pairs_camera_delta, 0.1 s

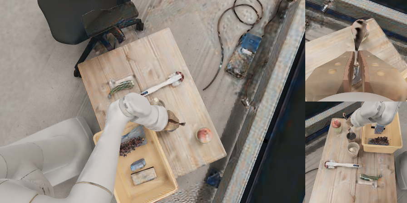R 101 95 836, 67 25 69, -10 96 -25, 4. Camera 1085, 1 -12 -99

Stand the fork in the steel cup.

position x=+1 y=+7 z=+20 rotation rx=-0.2 ry=-0.2 rz=+0.2 grip=-4
